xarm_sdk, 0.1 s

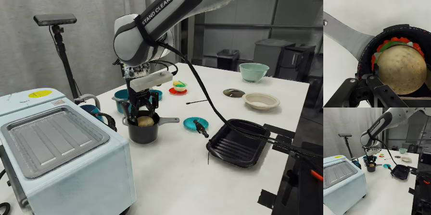R 686 36 65, -14 4 -99, 33 94 -1, 61. Camera 294 502 435, 50 -74 -46, -84 -55 -3
arm.set_servo_cartesian([686.2, 35.8, 65.4, -179.4, -8.2, 160.7])
arm.set_gripper_position(590)

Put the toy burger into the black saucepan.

arm.set_servo_cartesian([683.6, 35.9, 63.5, -179.9, -8.4, 160.8])
arm.set_gripper_position(198)
